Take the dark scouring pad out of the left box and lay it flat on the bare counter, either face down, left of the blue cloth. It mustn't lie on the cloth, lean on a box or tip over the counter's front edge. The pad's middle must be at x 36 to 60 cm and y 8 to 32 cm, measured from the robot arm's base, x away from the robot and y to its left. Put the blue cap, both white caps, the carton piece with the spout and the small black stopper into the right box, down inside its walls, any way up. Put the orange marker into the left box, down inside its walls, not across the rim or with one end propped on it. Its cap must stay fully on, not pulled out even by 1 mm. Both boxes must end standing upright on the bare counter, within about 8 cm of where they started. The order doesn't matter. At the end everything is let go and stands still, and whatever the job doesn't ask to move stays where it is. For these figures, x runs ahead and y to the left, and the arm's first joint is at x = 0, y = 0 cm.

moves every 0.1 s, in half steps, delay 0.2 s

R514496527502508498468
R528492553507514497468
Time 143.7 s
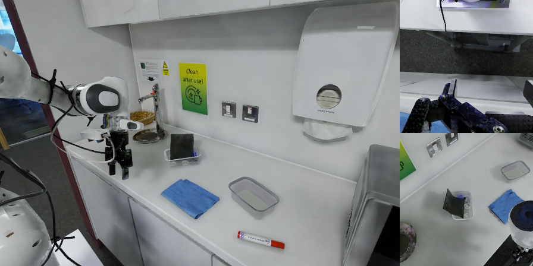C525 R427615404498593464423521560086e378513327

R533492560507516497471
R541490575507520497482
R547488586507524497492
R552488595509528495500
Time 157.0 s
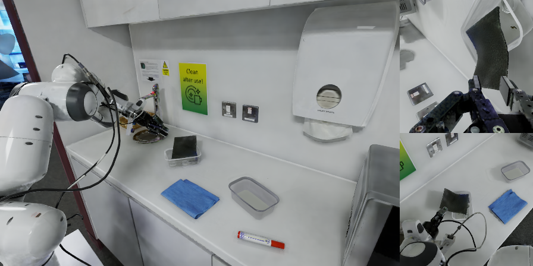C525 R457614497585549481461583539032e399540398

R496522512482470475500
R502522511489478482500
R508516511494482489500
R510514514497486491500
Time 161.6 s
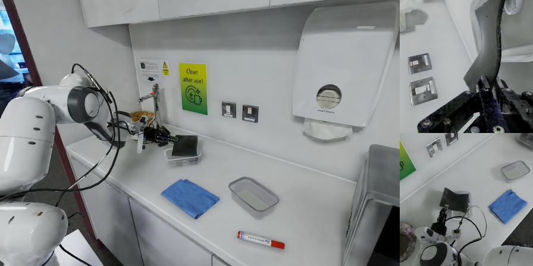C525 R468625498596528495473595518011e399543400

R506482501494500501495
R504478501494500501500
R502472500494500501500
R500456500
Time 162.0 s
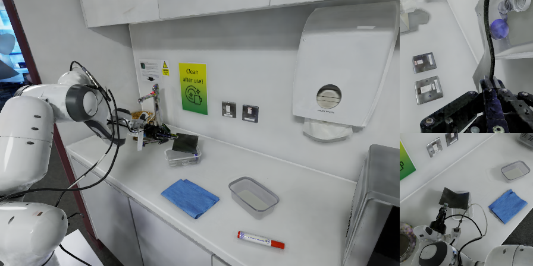C525 R469621499596528496474595519004e399541399

R498444498
R496436497
R495434495494500501496
R495454493494502501496
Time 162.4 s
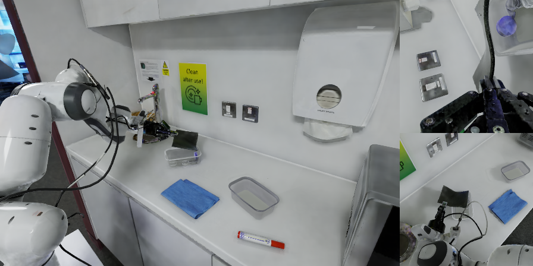C525 R469615500596527497474595519003e399539397

R494474489493502503496
R494490489493504503496
R494500489493504503496
R494502489493504503496
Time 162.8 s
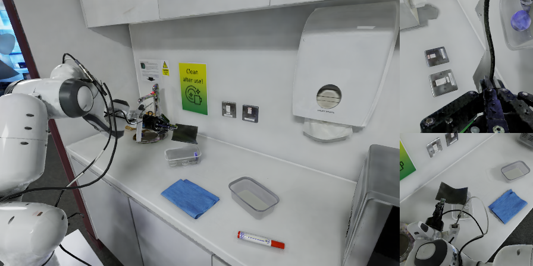C525 R469608500596527498474595519003e399537395

R494500489493504503496
R496500489493504503496
R497500493495504503496
R501498496
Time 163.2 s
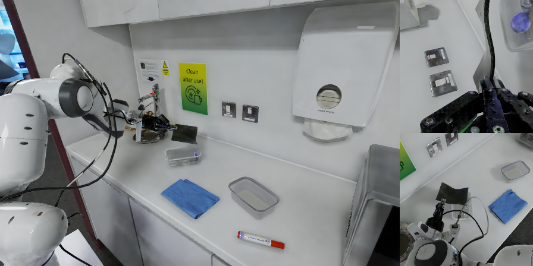C525 R469608499596527497474595518003e399537395

hold
R504498503
R501500504
R501500504
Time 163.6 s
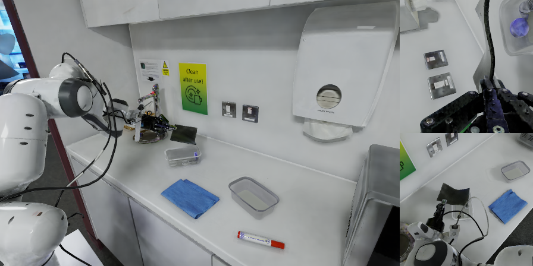C525 R468608498596528495473595516003e399536394

R499500504
R499500504
R499502504
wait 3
R473506492498506500496
R446510483496514501496
R421512477494518501496
R406514477494520501496
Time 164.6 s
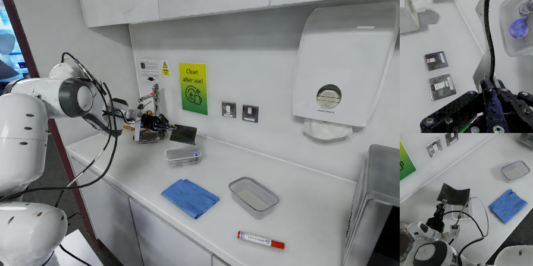C525 R467608497595529493472595517004e398537395

R408514477494520501496
R412514478494520501496
R416514479494522501496
R420514479494522501496
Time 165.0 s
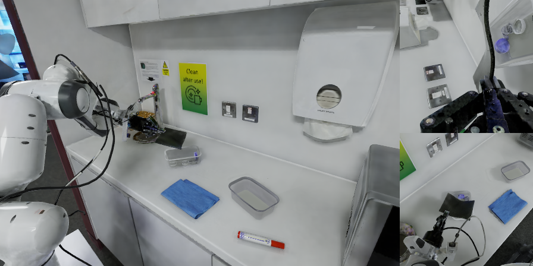C525 R453610492594530482472595516004e394538396

R420514479494522501496
R418514479494522501496
R418512481496522499496
R416518481496522499496
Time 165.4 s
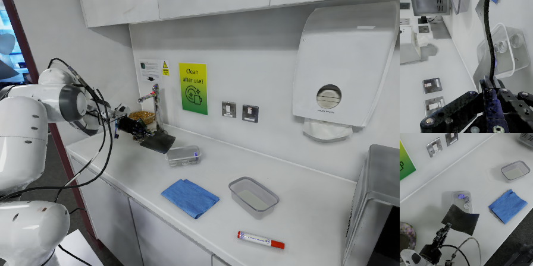C525 R440612487590531471472595515004e390542399

R416522481496524499496
R420526483498522500496
R433546487500520498496
R447562492503516496496
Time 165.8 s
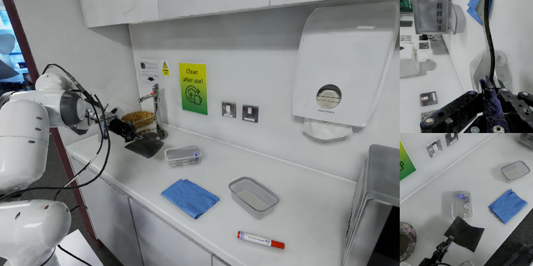C525 R426614482586532460471595512004e385547403

R468556497505514493496
R484558501507510493496
R493554505507508491496
R495548505509506493496
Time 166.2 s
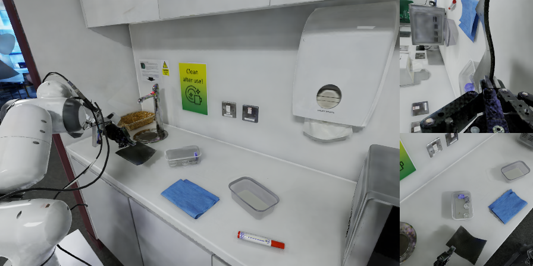C525 R418621480583532454470595511004e382554407

R497536506509504493496
R497530506509504493496
R499528508509502493496
R499526508511502494496
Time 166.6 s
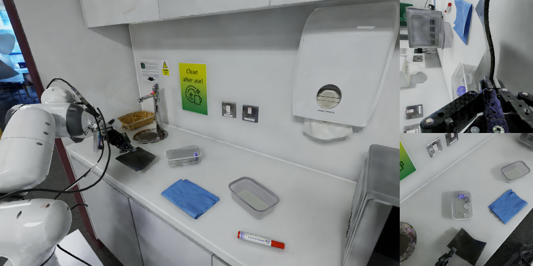C525 R418628480582531452470595511004e382558409

R499522508511502494496
R498520510511502494496
R498514510511500494496
R498512510511500494496
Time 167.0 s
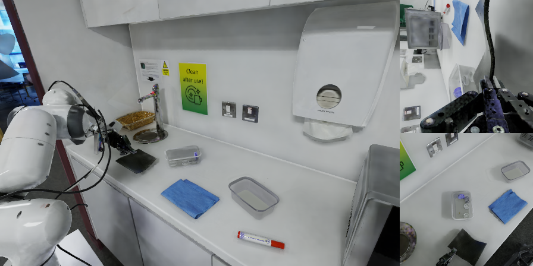C525 R418631479582531451471595510004e382560410

R500512510512500498514
R503514509514500500514
R505518507516502503519
R508520503517502505509
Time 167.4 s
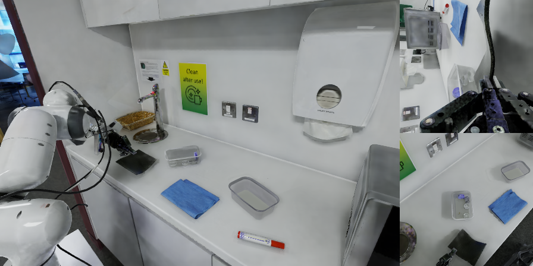C525 R417632480581531451470595511009e382560410

R508516503516502503506
R508510501514500500500
R504504499512500498500
R502500498512500498500
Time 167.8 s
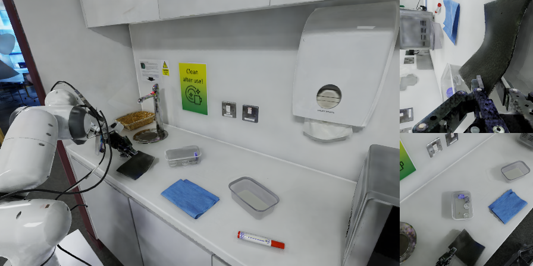C525 R418635480580536451467593513024e383560410

R503498496511500496500
R505498497511500496500
R505498495509500495500
R505498495507500497500
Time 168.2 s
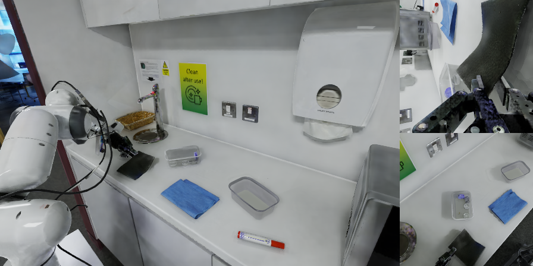C525 R418635481580537452466593516024e383560410

R503498494
R503498496
hold
hold
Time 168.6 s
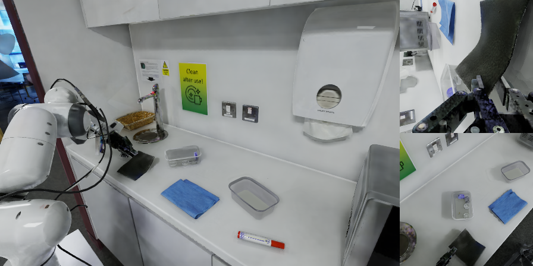C525 R418635480580538453468593519024e384558409

hold
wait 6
R479498515
R457494528
R451468531506500513500
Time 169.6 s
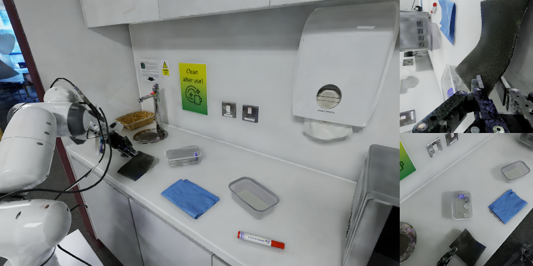C525 R418635480580538453468593519024e384557409

R451444529511500522500
R473426518515504533500
R496414512520508542500
R524430502521514546500
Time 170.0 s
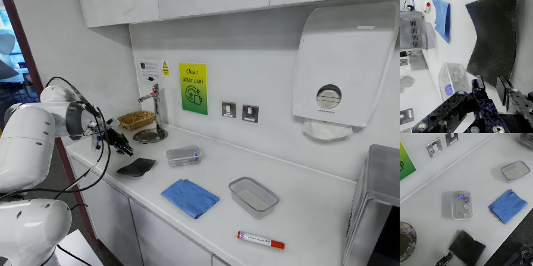C525 R412631483578544455463590524024e383556408

R546452493521520546500
R559480485518524541500
R564500480516526537500
R562510479514528537500
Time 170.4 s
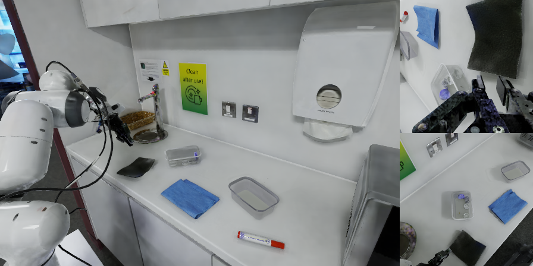C525 R415621485561566456448575541024e390546403

R558512479515528535500
R556510479517530535500
R556508479517530535500
R556506479517530535500
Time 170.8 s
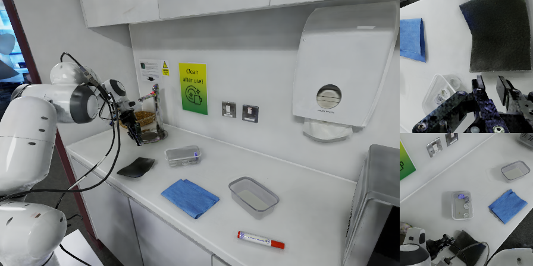C525 R426622484539580455443560557024e400542399

R556504479517530535500
R556504481519530535500
R556506481519528535500
R556506481519528535500
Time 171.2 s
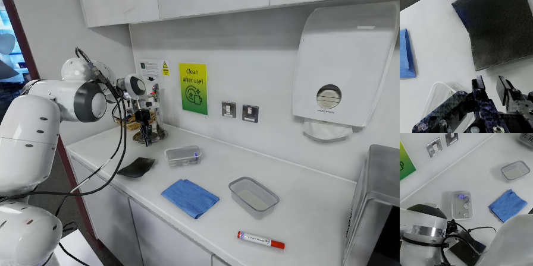C525 R437623482515590459447543573024e409539395

R556506481519528535500
R556506481519528535500
R553506482517526535500
R535504485512516524500
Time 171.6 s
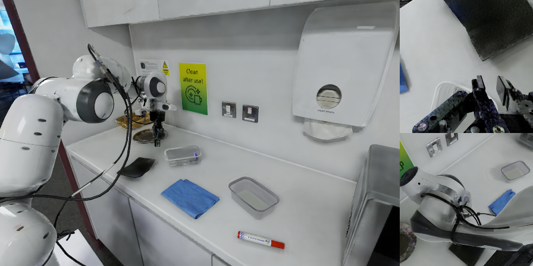C525 R447624480491594468457525587024e418537390

R528504488511512522500
R520506491511510520500
R517508493509510520500
R520508491509508518500
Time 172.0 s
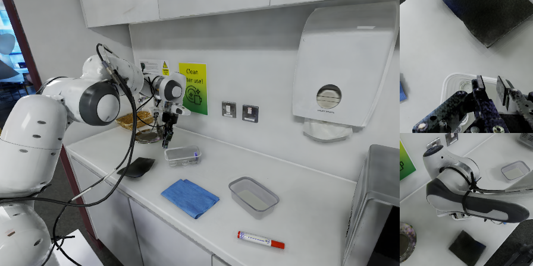C525 R455623479474594478467513594024e424537386

R518508491508506515500
R515510492506504513500
R511510494506502511500
R511512496506502511500
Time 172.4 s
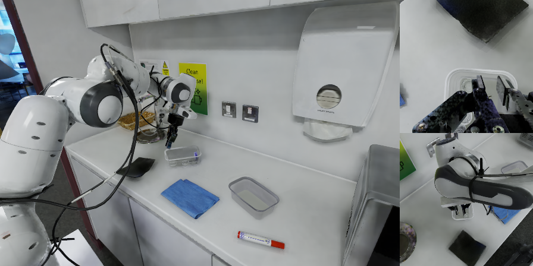C525 R458623478466593485474506596024e427537384

R511512496506502511500
R509512495504500511500
R505512497503496507500
R498512498501494504500
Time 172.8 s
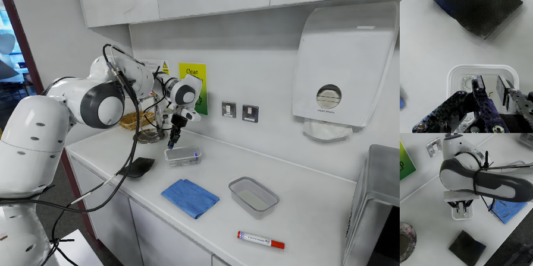C525 R461623478461591490480502598024e429537383

R494514501501492504500
R494514501501492504500
R494514501501492504500
R494512501500494502500
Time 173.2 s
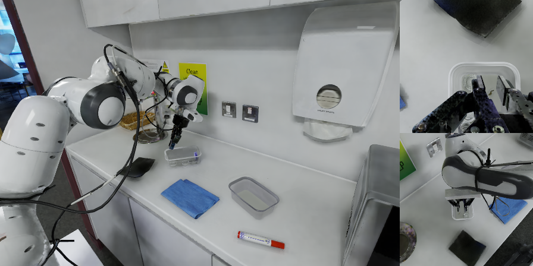C525 R462623477459591491480501598024e429537383

R496506501
hold
hold
hold
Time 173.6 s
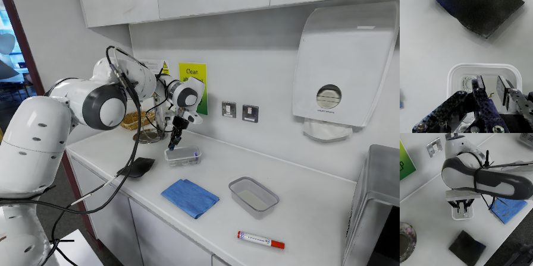C525 R461625477458590490478500598024e430538383

R502496500
R502498498
R504498499
R504498499
R502498498
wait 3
R503514494
R504528490
R504542486
R504552485
R506572487
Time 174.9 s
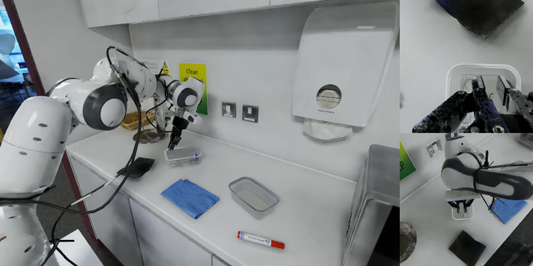C525 R461626477458590490478500597024e430538383

R506588489
R506584491
R505574493
R505552493
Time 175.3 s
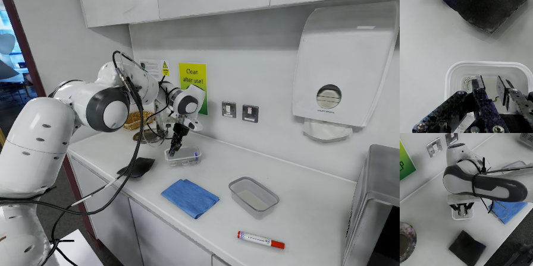C525 R461633477458590490478501597024e431539384

R505534493
R505518493
R505510493
R505508493
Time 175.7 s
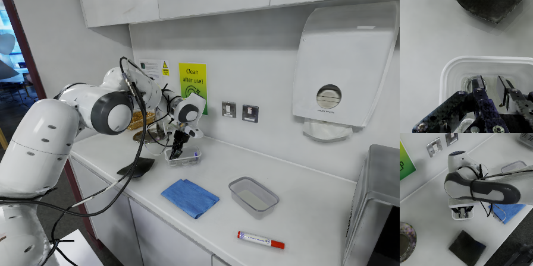C525 R461642476457590489478501597024e432542386

R505508493
R505508493
R503508492
R501504492500500498476
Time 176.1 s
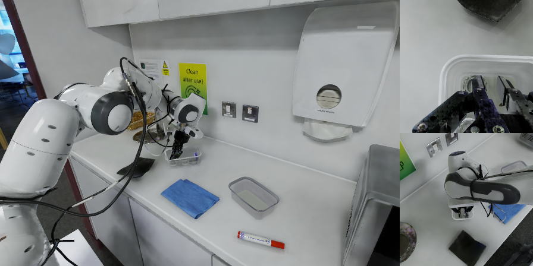C525 R461642476457590490478501597024e432542386

R501504492500500498476
R501504494500500498479
R498504498500500500489
R496504497500500500495
